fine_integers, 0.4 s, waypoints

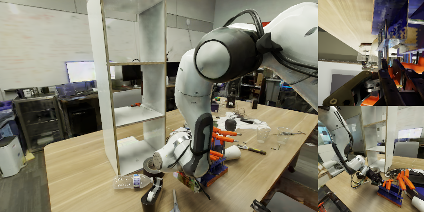R 488 -174 117, -3 -92 -40, 100 0 -8, 11. Camera 75 429 627, 78 -55 -29, -58 -81 -1
48772,-17392,11710,14772,15687,-10575,1103

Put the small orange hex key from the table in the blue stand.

48623,-17378,10523,14841,15597,-10539,23
